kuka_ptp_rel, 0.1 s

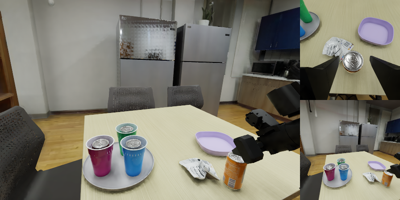R joints 0 48 21 -18 0 0, 259 0 141, 71 -1 -70, 0 -100 1, 62. Camera 19 425 393, 88 -39 -26, -40 -92 3

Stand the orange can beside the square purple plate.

GRIP(63.6)
